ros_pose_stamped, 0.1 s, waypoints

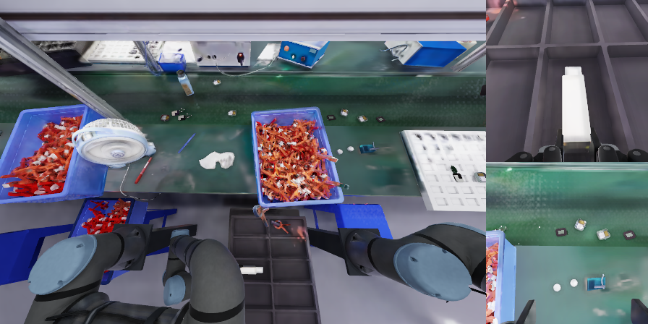R 371 -537 437, 49 -1 -87, 1 -100 2, 88. L -121 19 -155, 0 -74 -67, -100 0 -1, 26. Camera 117 2 648, 37 1 -93, 2 -100 -1
right_pose: {position: {x: 0.3711, y: -0.5366, z: 0.4367}, orientation: {x: 0.967, y: 0.009, z: 0.255, w: 0.008}}
right_gripper: {position: 0.0876}
left_pose: {position: {x: -0.1209, y: 0.0187, z: -0.1547}, orientation: {x: 0.645, y: -0.647, z: 0.290, w: 0.286}}
left_gripper: {position: 0.0259}

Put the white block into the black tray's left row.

left_pose: {position: {x: -0.1210, y: 0.0189, z: -0.1573}, orientation: {x: 0.645, y: -0.647, z: 0.290, w: 0.286}}
left_gripper: {position: 0.0419}
